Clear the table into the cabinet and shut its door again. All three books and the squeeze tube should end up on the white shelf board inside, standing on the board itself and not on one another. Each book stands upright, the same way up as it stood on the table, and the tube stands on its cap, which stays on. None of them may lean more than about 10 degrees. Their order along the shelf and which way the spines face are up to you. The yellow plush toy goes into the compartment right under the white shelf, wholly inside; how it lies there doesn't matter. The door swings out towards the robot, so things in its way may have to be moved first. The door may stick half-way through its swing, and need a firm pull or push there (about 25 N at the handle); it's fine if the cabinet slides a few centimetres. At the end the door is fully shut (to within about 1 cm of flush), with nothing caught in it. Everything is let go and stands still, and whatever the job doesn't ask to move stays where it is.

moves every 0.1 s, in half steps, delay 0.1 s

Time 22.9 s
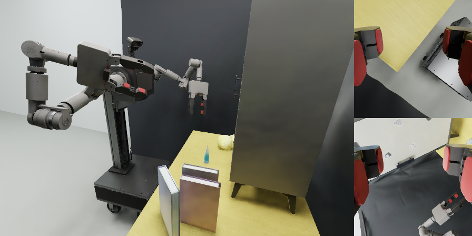C520 R470534452593529522465589529106e357569425 L547629616493592461406481473106e524568705 E500534

R635518507502486487500 L515532369468512493500
R634516511498488486500 L515532369468512493500e476570464
R633516516493492485500 L512530368466512492500
R633516520489494487500 L510530369465510490500
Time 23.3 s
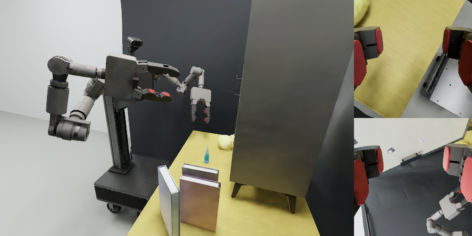C520 R498538453593521531471592525106e374580425 L550635589492581441403481486106e520581698 E500534

R632514525483496487500 L508528369467508488500
R631512527481500487500 L508528369467508488500
R628510532477502486500 L508528367464506486500
R627508537470504486500 L505526366463504484500
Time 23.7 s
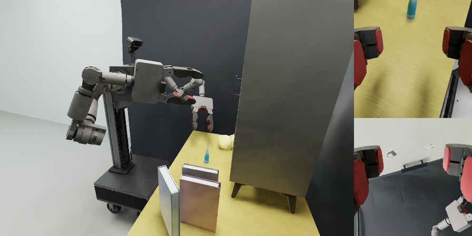C520 R525542458594516530479597513106e389585427 L552641561495564423401488497106e512595691 E500534

R620506541467508488500 L501524374468502485500
R611506544464510486500 L499522379470500485500
R596504545464510486500 L497516400475498487500
R584504544465510488500 L496514422480496490500
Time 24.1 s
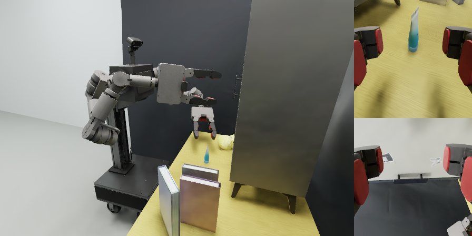C520 R550544466597514521488599490106e406587432 L553646536500545411400499500106e502606681 E500534

R571502544465512488500 L498508448487496492500
R560504544467512488500 L498504467492498496500
R550504545465514488500 L500502485
R544504545465514488500
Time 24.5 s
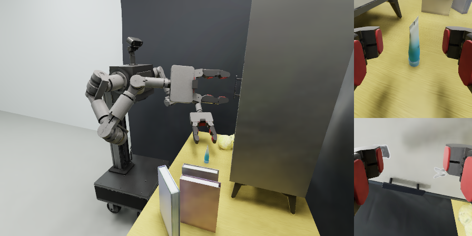C520 R564545476599509510495594466106e420590440 L552648526503538407400504498106e497609676 E500534

R536504547465516488500
R530504547465518488500
R524506549462518487500
R520506550460518488500
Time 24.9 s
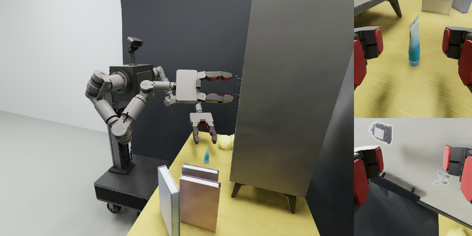C520 R571546484600503498497584446106e429594451 L552648526503538407400504498106e497609675 E500534

R513508555458522486500
R510506556455524485500e525526578
R505508559451524484500
R503508560448526483500
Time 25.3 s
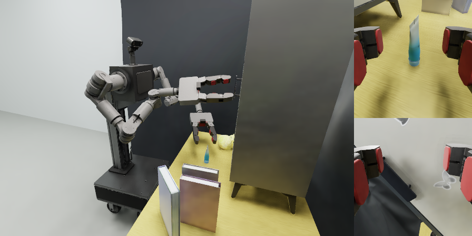C520 R574548495598490484493564423106e435599466 L552648526503538407400504498106e497609675 E500534

R496508560448526481500
R492508559447526479500
R490508554447526479500 Le505498509
R488508554450524481500 Le506498511
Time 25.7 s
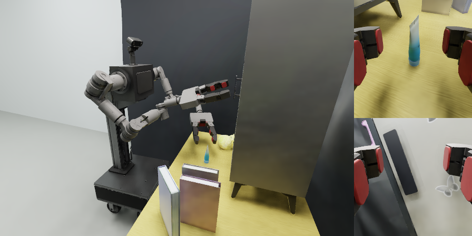C520 R574551508590467472481528406106e440601480 L553648526504537407400504498106e497609675 E500534

R487506544459518484500
R486504536466514486500
R492502520478510490500
R494502514487506494500
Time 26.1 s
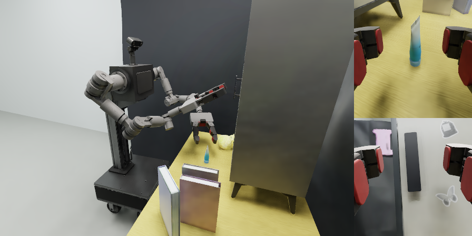C520 R572553516582449473471504405106e442600490 L553648526504537407400504497106e498609676 E500534

R496500506495504497500
Re506492500
Re507492496
hold
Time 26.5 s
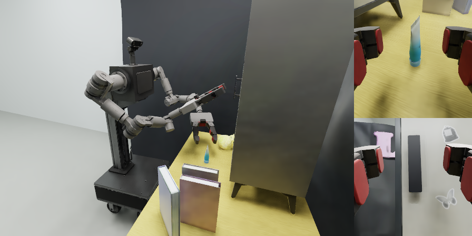C520 R571553518580447473468501405106e443599492 L553648526504537407400504497106e498609676 E500534

hold
hold
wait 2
R508496498 L499502490
R515492495 L498506482
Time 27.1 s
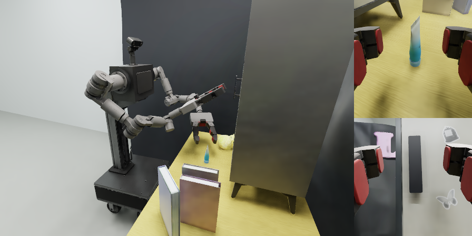C520 R571553518580447473468501405106e444599492 L553648526504537407400504497106e498609676 E500534

R528480489 L498512467
R541472483500502500500 L498516454
R548466478 L499516450
R550466480500502500500 L499514450
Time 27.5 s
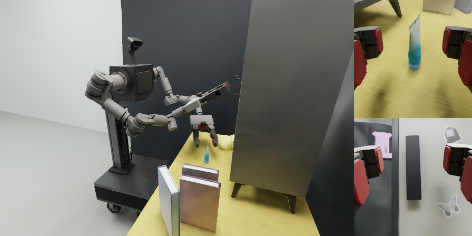C520 R578549515580447472467501405106e447595493 L553651519504538407400504497106e499607670 E500534

R548466480500504500500 L498510461
R544468481 L499506471e515482487
R532476488 L500504485e518486503
R520484491
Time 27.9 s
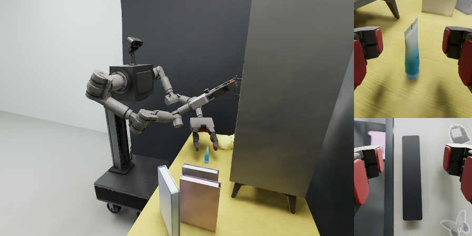C520 R587543510579447470465501406106e451590495 L552653511504537407400504498106e500603664 E500534

R510492497
R504496499
hold
hold
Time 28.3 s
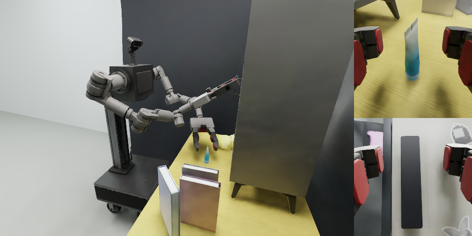C520 R589541509579447471466501406106e452589495 L552653511504537407400504498106e501603664 E500534

hold
L500498500500500500460
L500498500500500500460
L500500500500500500460
L500500500500500500460
L500500500500500500487
